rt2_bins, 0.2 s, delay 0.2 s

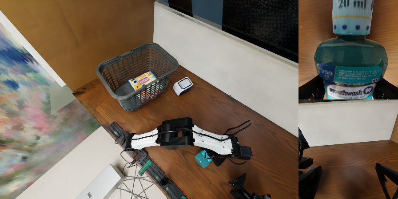R 242 -268 181, 99 -7 -8, -7 -100 -2, 97. L 272 -91 57, 10 3 -99, -17 -98 -5, 67. Camera -44 64 819, 38 36 -85, 69 -72 0

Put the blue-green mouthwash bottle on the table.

0 128 128 128 128 128 128 0 129 127 123 127 128 127 95
